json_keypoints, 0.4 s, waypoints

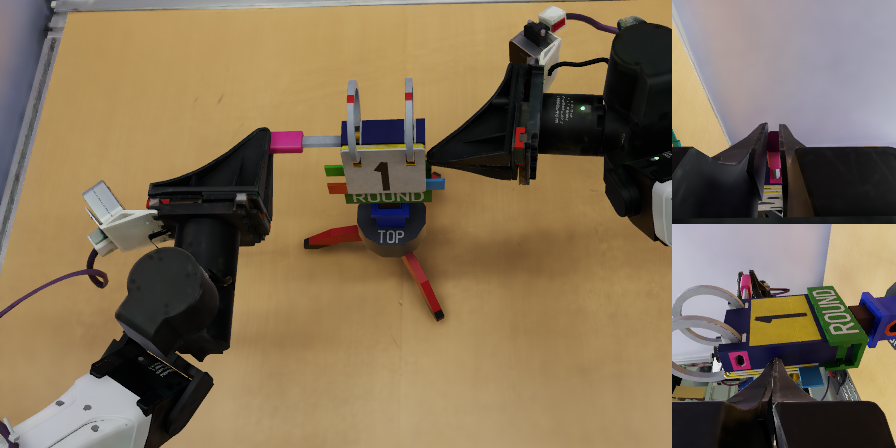R 382 -16 219, 13 99 -10, 0 -10 -99, 0. L 374 158 245, 100 2 2, -2 2 100, 11. Camera 2 -2 854, 43 12 -90, 6 -99 -10
{"right": {"points": [366.6, -134.1, 231.4, 382.4, -14.8, 229.2, 382.3, -16.8, 209.3]}, "left": {"points": [253.8, 155.9, 242.1, 373.4, 158.3, 260.4, 374.1, 157.8, 228.9]}}

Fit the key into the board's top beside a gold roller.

{"left": {"points": [252.3, 145.6, 240.5, 372.2, 146.0, 252.1, 372.5, 145.8, 232.1]}}
